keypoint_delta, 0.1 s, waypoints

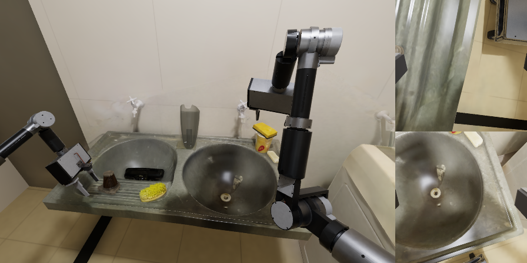R 243 319 538, 21 87 45, 91 0 -42, 82. L -425 596 497, 41 89 -16, 8 -22 -97, 82. Base. Camera 704, 0 56 83, 100 0 0

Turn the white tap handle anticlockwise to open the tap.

R501500500498499499499501501 L500500500501499496501500505 B517490509
